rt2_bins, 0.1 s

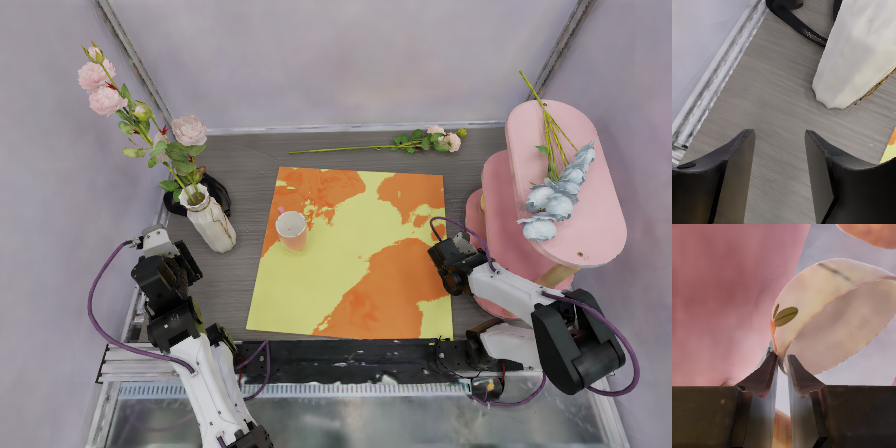R 173 -393 82, 41 -77 -48, 27 -41 87, 8. L 191 402 171, 82 38 -43, 42 -91 0, 40. Camera -156 13 955, 49 2 -87, -1 -100 -3

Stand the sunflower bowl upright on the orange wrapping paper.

0 126 137 128 129 130 136 254 128 128 128 128 128 128 136
